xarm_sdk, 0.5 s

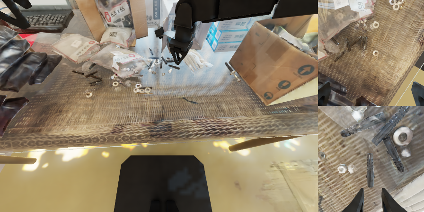R 609 -57 42, 0 0 -100, 90 -44 0, 22. L 481 290 248, 11 -18 -98, -87 -49 -1, 99. Base. Camera 219 26 332, 50 0 -86, 0 -100 0
right.set_servo_cartesian([609.4, -56.8, 42.0, -180.0, -0.2, 63.9])
right.set_gripper_position(183)
left.set_servo_cartesian([480.8, 290.1, 248.4, -179.7, -11.8, -60.5])
left.set_gripper_position(840)
base.move(0.0, 0.0, 0.0)

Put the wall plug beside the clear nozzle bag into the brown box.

right.set_servo_cartesian([609.9, -53.3, 37.9, -180.1, -0.2, 64.2])
right.set_gripper_position(188)
left.set_servo_cartesian([480.7, 289.8, 248.5, -179.6, -11.8, -60.6])
base.move(0.0, -0.1, 0.0)
